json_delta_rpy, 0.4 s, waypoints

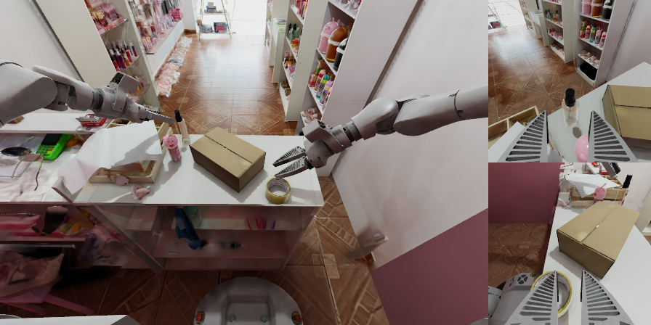R 506 -93 101, 0 74 -67, 100 0 0, 42. L 699 336 180, 63 -40 -67, -53 -84 0, 75. Base. Head 0 48. Camera 61 27 624, 67 0 -74, 1 -100 0

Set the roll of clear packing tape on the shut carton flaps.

{"right": {"position": {"x": -2.6, "y": 2.1, "z": -60.2}, "rotation": {"roll": 0.1, "pitch": 0.3, "yaw": 0.2}, "grip": 0.36}, "left": {"position": {"x": 0.1, "y": 0.2, "z": -0.1}, "grip": 0.63}, "head": {"pan": 0.0, "tilt": -0.1}}
